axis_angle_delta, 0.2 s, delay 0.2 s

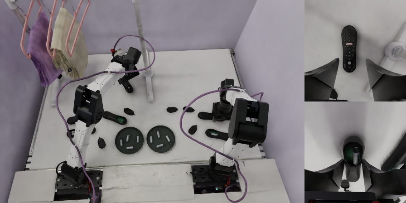R 281 -366 16, 2 -18 -98, -99 14 -4, 41. L 510 94 79, 55 25 -80, 49 -87 6, 66. Camera -166 -26 967, 50 -1 -86, -5 -100 -1

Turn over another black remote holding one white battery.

right position: -0.9 -0.5 -0.2; rotation: -0.08 0.89 -0.45 2.5; gripper: 2.6
left position: -0.7 0.6 -0.9; rotation: 0.72 0.69 0.00 2.8; gripper: 6.6
